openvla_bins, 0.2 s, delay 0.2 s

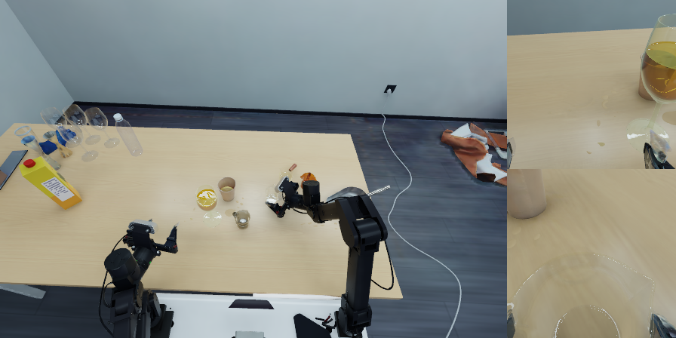R 83 116 987, -78 -10 61, 52 -65 56, 86. L -297 184 762, 19 -61 77, 98 16 -11, 86. Camera 872, 1 -62 -78

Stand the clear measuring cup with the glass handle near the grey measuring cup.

128 128 128 128 128 128 117 128 128 128 128 128 128 251
